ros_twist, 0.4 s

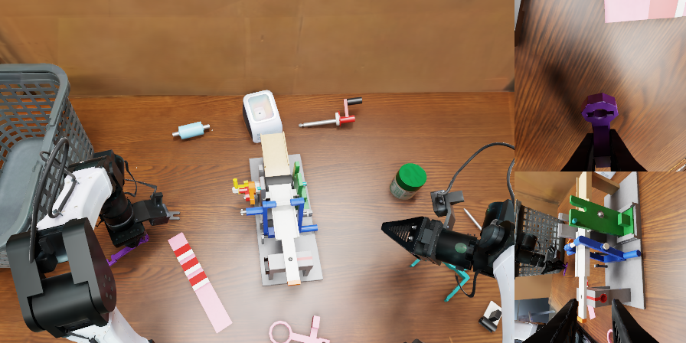R 249 -220 200, 47 75 -46, 3 -54 -84, 27. L 282 333 61, -20 4 -98, -85 -51 15, 11. Camera 20 36 866, 48 0 -88, -2 -100 -1

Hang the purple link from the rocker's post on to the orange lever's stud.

right_twist: {linear: {x: 0.000, y: 0.000, z: 0.000}, angular: {x: 0.00, y: 0.00, z: 0.00}}
right_gripper: {position: 0.027}
left_twist: {linear: {x: 0.016, y: -0.117, z: 0.067}, angular: {x: -0.66, y: -0.13, z: -0.19}}
left_gripper: {position: 0.000}
